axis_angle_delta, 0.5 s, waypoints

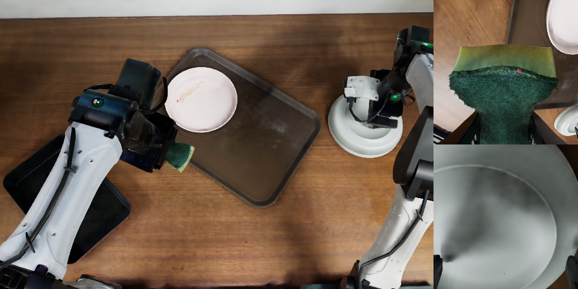R 439 -372 49, 7 -3 -100, 98 -20 8, 93. L 283 119 204, 12 -27 -96, 88 -42 23, 36. Camera 17 33 921, 36 -2 -93, -2 -100 1

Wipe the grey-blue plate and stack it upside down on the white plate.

right position: -2.0 0.5 -1.0; rotation: 0.32 0.93 -0.19 5.4; gripper: 9.3
left rotation: 0.35 -0.87 0.34 0.1; gripper: 3.4
